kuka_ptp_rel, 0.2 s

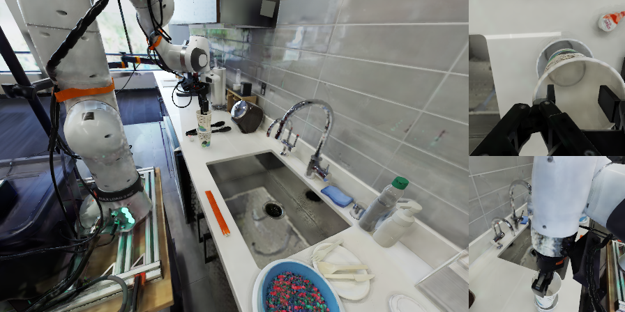R joints 10 3 37 -131 -5 135 50, 363 381 380, 2 0 -100, 2 100 0, 51. Camera 159 -518 746, 33 75 -57, 93 -37 5

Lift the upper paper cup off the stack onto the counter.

PTP_REL {A1 0.27, A2 -0.99, A3 -0.36, A4 0.71, A5 0.84, A6 -1.58, A7 -0.62}
GRIP(52.1)
